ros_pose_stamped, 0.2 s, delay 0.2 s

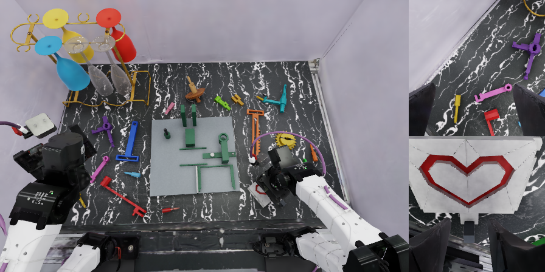R 165 -273 34, 5 3 -100, 60 -80 0, 45. L 261 376 260, 62 66 -43, 65 -74 -19, 91. Camera 73 -3 839, 37 -2 -93, -2 -100 1
right_pose: {position: {x: 0.1650, y: -0.2730, z: 0.0343}, orientation: {x: -0.949, y: -0.315, z: -0.027, w: 0.009}}
right_gripper: {position: 0.0450}
left_pose: {position: {x: 0.2615, y: 0.3759, z: 0.2597}, orientation: {x: -0.807, y: -0.252, z: -0.465, w: 0.262}}
left_gripper: {position: 0.0910}

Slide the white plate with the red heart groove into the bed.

right_pose: {position: {x: 0.1647, y: -0.2723, z: 0.0337}, orientation: {x: -0.949, y: -0.314, z: -0.028, w: 0.011}}
right_gripper: {position: 0.0005}
left_pose: {position: {x: 0.2615, y: 0.3760, z: 0.2598}, orientation: {x: -0.807, y: -0.252, z: -0.465, w: 0.262}}
